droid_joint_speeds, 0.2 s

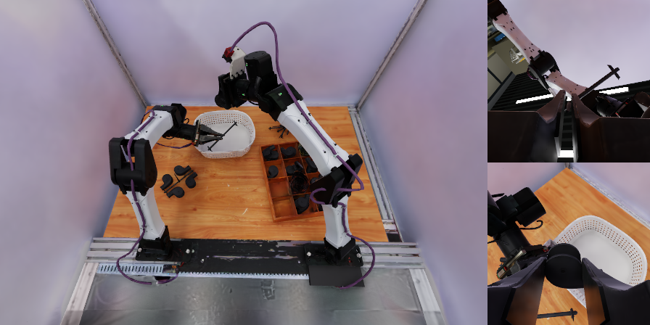R joints 38 121 135 -35 -15 4, 436 90 356, 55 76 -34, 76 -63 -15, 40. L joints -4 116 94 -69 78 -62, 354 108 246, -7 -97 -21, 89 -16 42, 4. Camera -110 -2 853, 51 3 -86, 2 -100 -2

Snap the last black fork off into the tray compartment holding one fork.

[0.01, -0.01, -0.02, 0.02, 0.01, 0.00, 1.00, -0.02, 0.02, 0.09, -0.13, -0.03, 0.14, 1.00]
